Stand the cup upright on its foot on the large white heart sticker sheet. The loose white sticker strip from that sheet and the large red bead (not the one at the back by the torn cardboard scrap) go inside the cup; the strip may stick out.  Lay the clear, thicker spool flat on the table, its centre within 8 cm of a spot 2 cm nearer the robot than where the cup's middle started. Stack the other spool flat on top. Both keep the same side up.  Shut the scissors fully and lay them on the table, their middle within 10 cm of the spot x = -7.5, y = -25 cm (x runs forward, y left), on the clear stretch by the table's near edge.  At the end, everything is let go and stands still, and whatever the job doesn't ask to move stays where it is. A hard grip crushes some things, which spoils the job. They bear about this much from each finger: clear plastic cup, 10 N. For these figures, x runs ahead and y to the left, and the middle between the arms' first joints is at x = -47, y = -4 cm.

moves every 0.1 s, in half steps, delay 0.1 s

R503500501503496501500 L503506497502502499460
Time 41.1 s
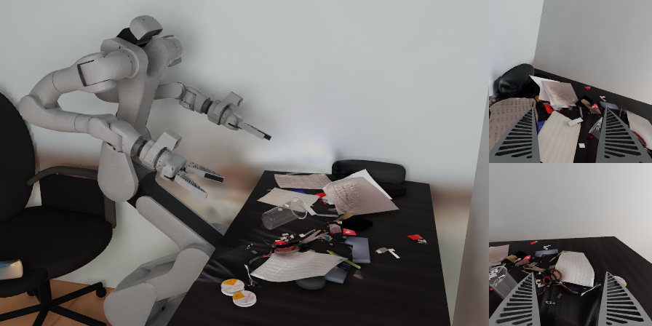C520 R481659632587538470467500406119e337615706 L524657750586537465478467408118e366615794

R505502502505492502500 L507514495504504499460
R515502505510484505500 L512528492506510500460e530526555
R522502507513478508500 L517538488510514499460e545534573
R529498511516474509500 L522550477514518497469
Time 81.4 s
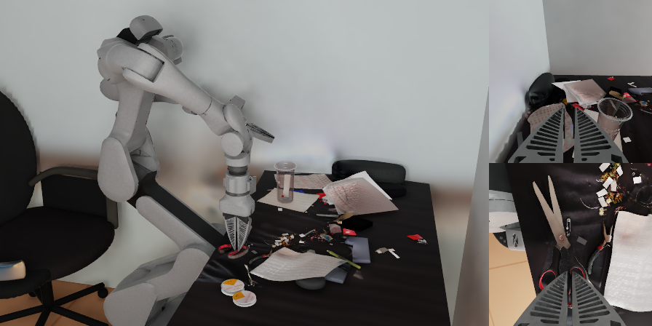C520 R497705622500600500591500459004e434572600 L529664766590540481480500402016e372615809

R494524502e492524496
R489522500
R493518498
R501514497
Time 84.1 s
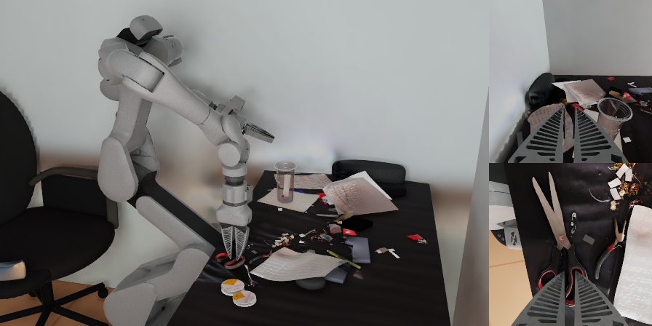C520 R496712622500600500592500461014e433577599 L529664766590540481480500402016e372615809

R499472509500498500500
R498478520500494500540
R499486528501492502540
R501494532499492503528
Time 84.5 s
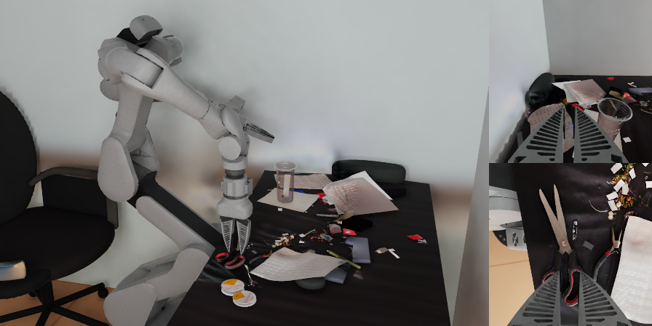C520 R497708625501600500593500464040e433575599 L529664766590540481480500402016e372615809

R501498532498492501510
R493502522501496502505
R493510515501498502500
R495516515
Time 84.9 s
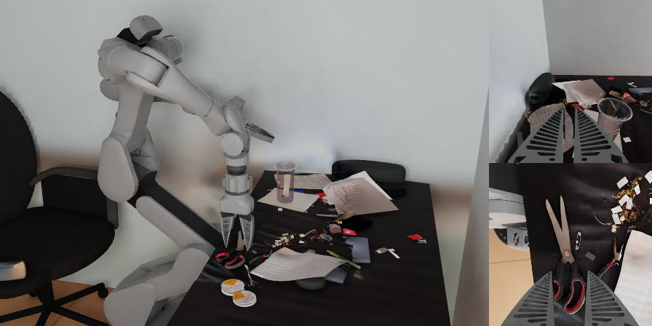C520 R498707630501600500595499469058e436575601 L529664766590540481480500402016e372615809

R493514511501498502500
R492512503
R496512499
R496514499
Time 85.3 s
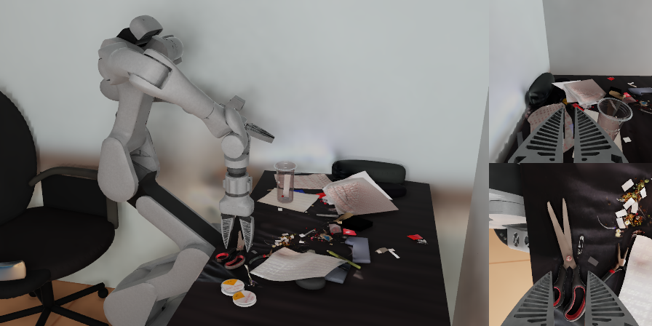C520 R497710632501600500595500470058e438576601 L529664766590540481480500402016e372615809

R497514499
R497512499
R498510501
R498510501
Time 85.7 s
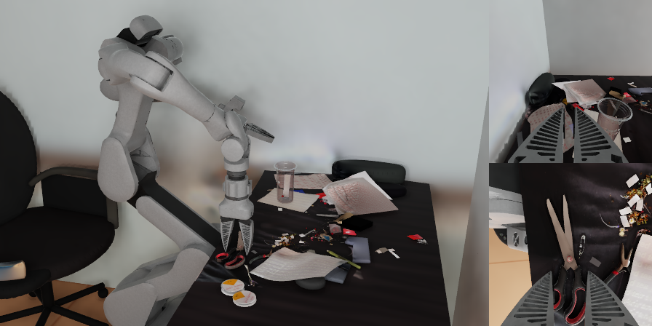C520 R497712632500600500595500470058e438577601 L529664766590540481480500402016e372615809

R498506501500500500495
R500502500500500500495
R500500500500500500494
R500500500500500500494e496510499
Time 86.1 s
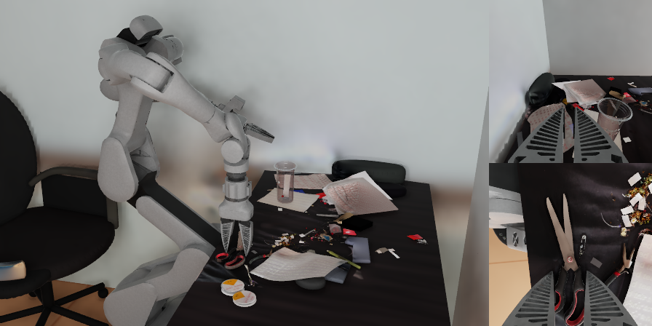C520 R497713632500600500595500470053e438578601 L529664766590540481480500402016e372615809

R498500501500500500495e496510499
R489502498499502503494
R493500498499502503494
R496500499501500502494
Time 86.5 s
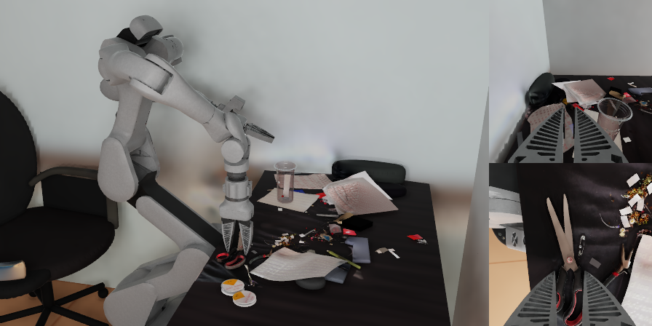C520 R497713632501600500595499470045e438579601 L529664766590540481480500402016e372615809

R498500501500500500494
R502500499500500500494
R502500499500500500494
R502500499500500500494
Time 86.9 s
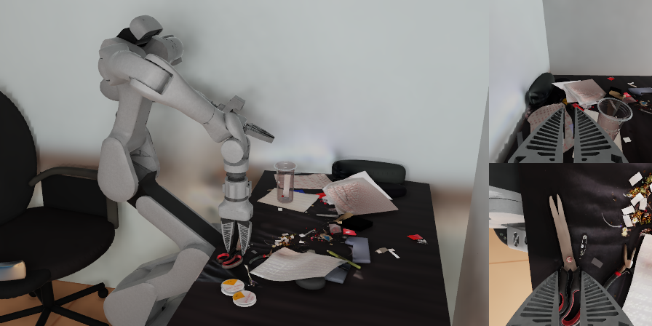C520 R497713632500600500595500469036e438579601 L529664766590540481480500402016e372615809

R502500499500500500494
R502500499500500500494
R502500499500500500495
R502500499500500500495
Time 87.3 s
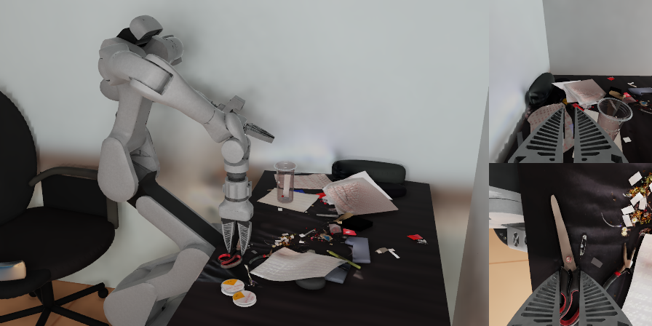C520 R497713632500600500595500469033e438579601 L529664766590540481480500402016e372615809

R502500499500500500507
hold
hold
hold
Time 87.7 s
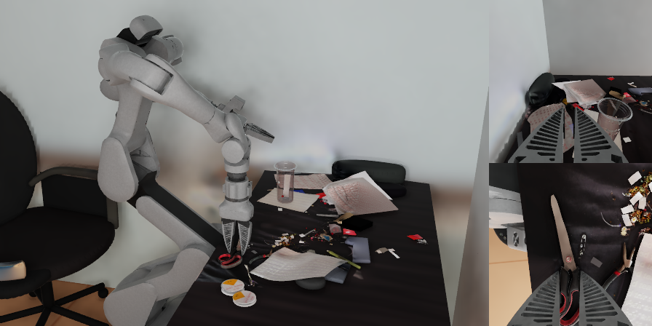C520 R497713631500600500595500469033e438579601 L529664766590540481480500402016e372615809

R501500502500500500514
R501500502500500500513
R500500500500500500509
hold
